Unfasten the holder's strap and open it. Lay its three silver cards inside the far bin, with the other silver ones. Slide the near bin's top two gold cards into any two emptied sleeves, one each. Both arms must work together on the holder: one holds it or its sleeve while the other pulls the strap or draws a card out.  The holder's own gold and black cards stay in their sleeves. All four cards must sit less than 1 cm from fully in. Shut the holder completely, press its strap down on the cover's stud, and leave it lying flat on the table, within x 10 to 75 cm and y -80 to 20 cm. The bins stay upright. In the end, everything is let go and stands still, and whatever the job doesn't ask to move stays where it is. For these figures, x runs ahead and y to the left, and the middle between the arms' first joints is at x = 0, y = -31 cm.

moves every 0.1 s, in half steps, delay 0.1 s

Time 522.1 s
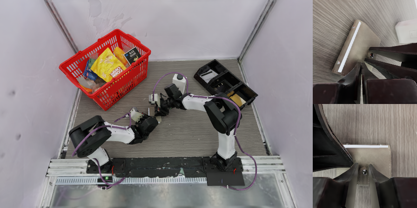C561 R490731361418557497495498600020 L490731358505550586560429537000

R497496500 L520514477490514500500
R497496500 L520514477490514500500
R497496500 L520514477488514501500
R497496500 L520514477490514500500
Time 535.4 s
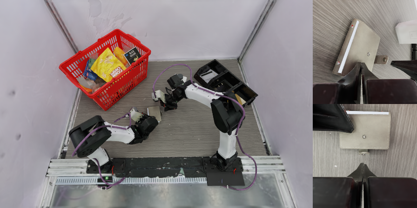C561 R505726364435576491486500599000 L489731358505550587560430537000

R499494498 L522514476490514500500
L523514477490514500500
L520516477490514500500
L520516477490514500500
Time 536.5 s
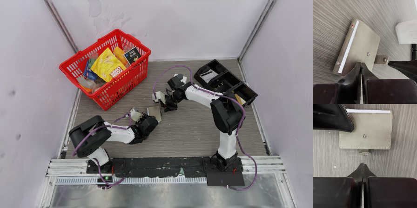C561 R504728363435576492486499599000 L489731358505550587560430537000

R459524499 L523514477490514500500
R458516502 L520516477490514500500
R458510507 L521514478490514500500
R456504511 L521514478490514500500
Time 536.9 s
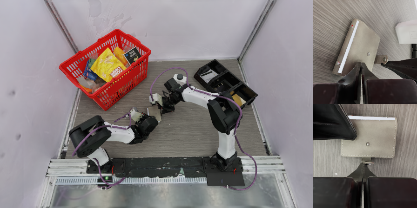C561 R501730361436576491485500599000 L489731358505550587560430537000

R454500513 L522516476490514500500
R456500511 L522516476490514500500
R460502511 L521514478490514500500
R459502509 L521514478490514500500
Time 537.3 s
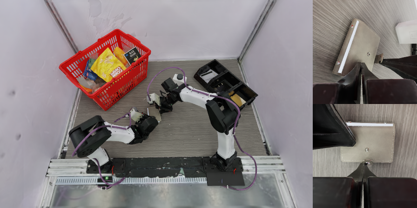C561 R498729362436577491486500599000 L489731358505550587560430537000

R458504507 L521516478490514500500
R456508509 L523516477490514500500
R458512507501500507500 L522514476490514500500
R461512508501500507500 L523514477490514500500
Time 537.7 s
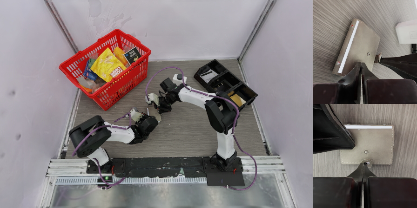C561 R497729362437577492487500599000 L489731358505550587560430537000

R463512508501500507500 L521514478490514500500
R463510508501500507500 L521514478490514500500
R463510508502498506500 L521514478490514500500
R463510508502498506500 L523514477490514500500
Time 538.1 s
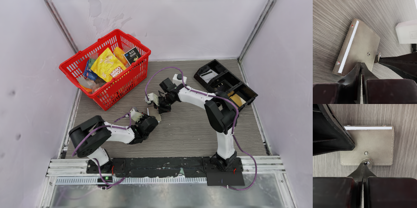C561 R496730361437577492488501599000 L489731358505550587560430537000

R468510507502498506500 L522514476490514500500
R479504509502500506500 L523514477490514500500
R493496508 L521516478490514500500
R501498504 L521514478490514500500
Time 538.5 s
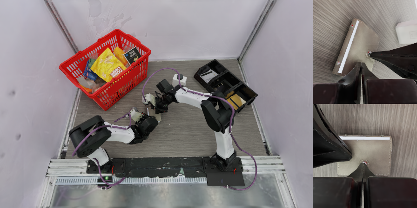C561 R491731363435576493487499599000 L489731358505550587560430537000

R504498499 L521514478490514500500
R506498498 L522514476490514500500
R505498496 L523514477490514500500
R505498496 L521514478490514500500
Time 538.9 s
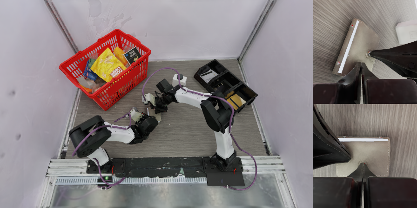C561 R491731363435575493487499599000 L489731358505550587560430537000

R505500496 L521514478490514500500
R505500496 L521514478490514500500
R505500496 L523514477490514500500
R505500496 L523514477490514500500
R505500496 L521514478490514500500
R503500498 L521514478490514500500
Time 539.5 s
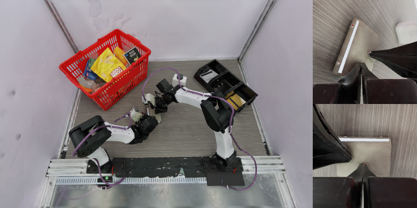C561 R491731362435575492487500599000 L489731358505550587560430537000

L521514478490514500500
L523514477490514500500
L523514477490514500500
R498498501 L521514478490514500500
R496498501 L521514478490514500500
R497502502 L521514478490514500500
R500508503 L523514477490514500500
R500512503 L515496483490514500500
R502516503 L508480491490514500500
R502518503 L508478491490514500500
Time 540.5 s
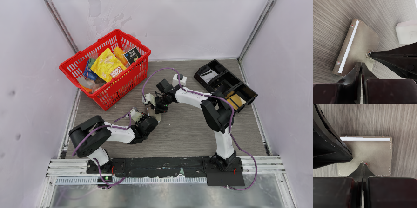C561 R491731362435576492487500599000 L489731358505550586561430537000

R502518503 L512466486492514499500
R502518503 L517454489496510498500
R502518503 L521446491499508496500
R502518503 L525440496503506490500
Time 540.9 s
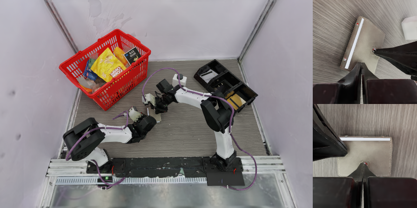C561 R491731362435576492487500599000 L486731355505557582567437540000

R504518502 L531436501506506485500
R504516499 L538430506509506483500
R504516499 L545422509511504479500
R504516499 L550416512514504476500
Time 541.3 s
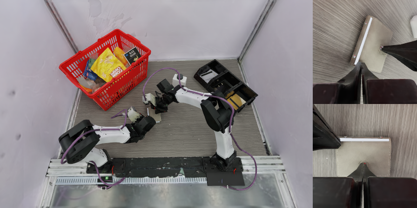C561 R491731362434574491487500599000 L483731352502561579570443542000

R504516499 L553412517515504473500
R504516499 L554412521518502471500
R504516499 L558414523520502470500
R504516499 L560418525518502468500
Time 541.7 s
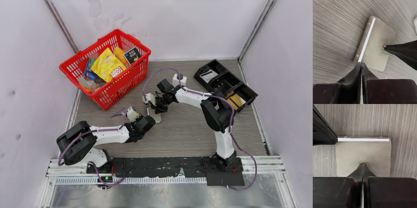C561 R491731362434574491487500599000 L482731352501563578572445543000

R504516499 L560418525520502467500
R504516499 L561416526520502467500
R504516499 L562416528520502467500
R504516499 L558422526518502468500
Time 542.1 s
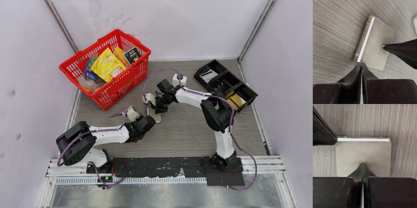C561 R491731362434574491487500599000 L484728352503561579571442541000

R504516499 L543444520516500475500
R504516499 L524470512509500483500
R504516499 L512490506505498491500
R504516499 L504496505
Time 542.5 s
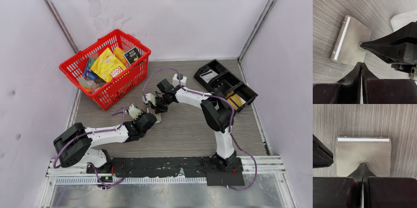C561 R491731362433574491487500599000 L490720354510555583564433537000

R504516499
R504516499 L497504500
R504516499 L494506499
R504516499 L494508499
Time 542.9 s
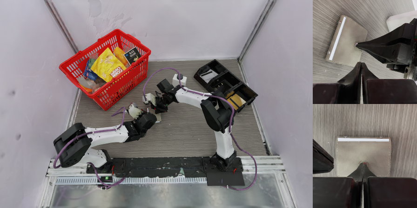C561 R491731362433574491487500599000 L491719355511554583563431537000

R504516499 L494508499
R504516499 L494508499
R504516499 L494508499
R504516499 L494508499
R504516499 L494508499
R504516499 L494508499
R504516499 L496506498
R504516499 L496504498
R504516499 L496504498
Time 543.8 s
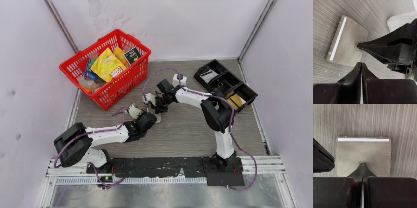C561 R491731362433574491487500599000 L490720355510554583563432537000

R504516499 L496504498
R504516499 L498504497
R504516499
R504516499
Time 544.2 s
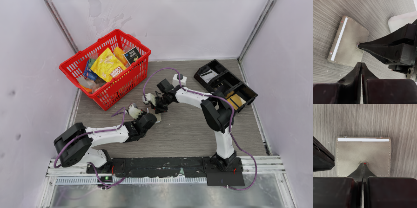C561 R491731362433574491487500599000 L490720355510554583563432537000

R504494499 L497478480498502501518
R504472499 L492454461498502501518
R518450501502500496529 L487434444500500500540
R535426503502500496529 L482418443500498497526
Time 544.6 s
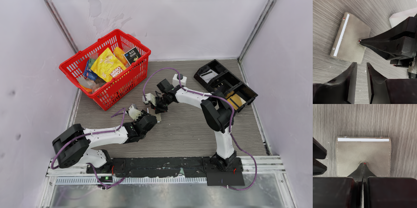C561 R492731362434575491487501599004 L490718350511555583565433536024

R541420507503500498540 L481432462500494497540
R537414512507500499534 L477454477498494501540
R526418508508498501528 L477476487498494504539
R516428501507496502513 L483482491498496504519
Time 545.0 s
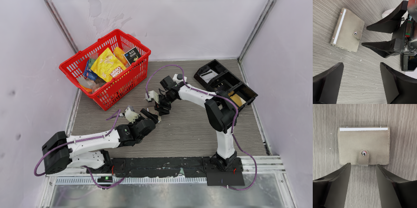C561 R497726363435576491489502599060 L487711344511555583564432536082

R513438497506496501500 L491474492500496500505
R514440499504496502500 L495468494
R514438502505496504500 L496466495
R512434503506496505500 L496464495504498495500
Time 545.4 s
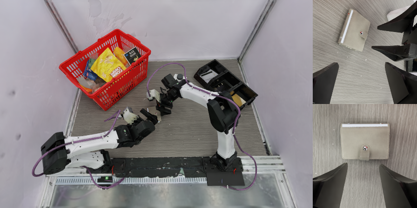C561 R499724363437577490488503599060 L486711343509556582565434537087

R508436501508496507500 L497466500
R503440500508496507514 L500470500
R499446498508496507514 L502474503
R499450498506498505510 L502476503
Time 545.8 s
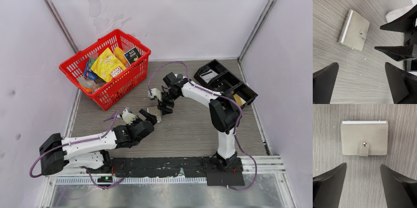C561 R501722364437577490488503599069 L485710342510555583565434537087

R499450498506498505500 L502476503
R499450498506498505500 L504476505
R497454500506498505500 L504476505
R496468501505498504513 L502482503
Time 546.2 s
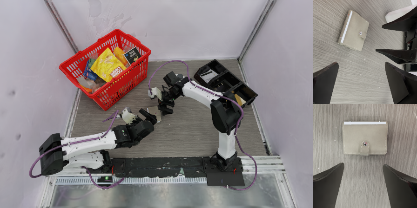C561 R501719363436576491488501599074 L485708342510555583565433537087

R499490498501498502513 L501492502
R500508497499498498510
R502512496
R500512497
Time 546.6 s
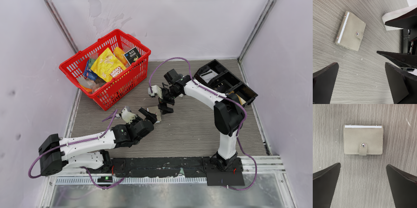C561 R500715364434575492487499599087 L485706342510554583563432537087

R500512497
R500510500
R500510500
R500510500
R500510497
R499510498
R500510500
R500510500
R500508500
R500504500
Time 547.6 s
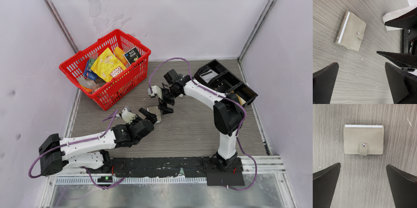C561 R500715364435575492487499599087 L485707342510554583564432537087

hold
hold
hold
hold
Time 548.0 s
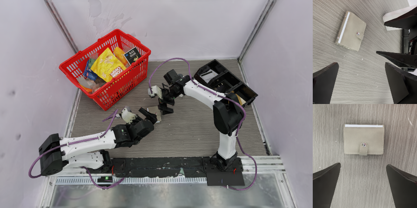C561 R500716364435575492487499599087 L485707342510554583564432537087

hold
hold
hold
hold
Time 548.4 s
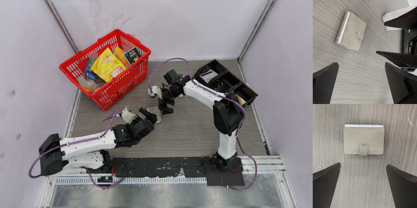C561 R500716364435575492487499599087 L485707342510554583564432537087

hold
hold
hold
hold
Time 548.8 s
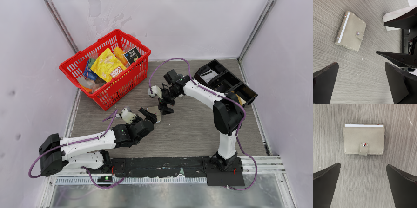C561 R500716364435575492487500599087 L485707342510554583564432537087

done
